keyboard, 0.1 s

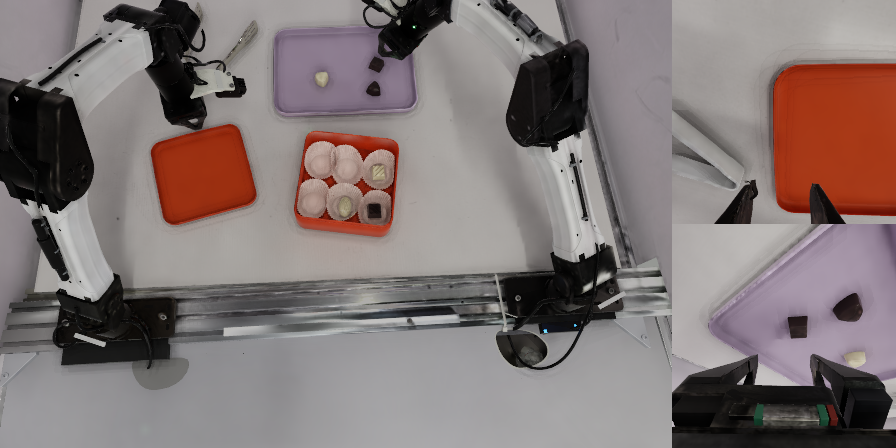R 113 813 688, -36 88 30, -59 3 -81, 51. L -270 807 506, 3 100 4, 27 3 -96, 32. Camera 890, 0 94 34, 100 0 0

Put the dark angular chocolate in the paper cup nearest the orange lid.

R> a1 f3 q1 x1 L> a2 f2 w1 x1
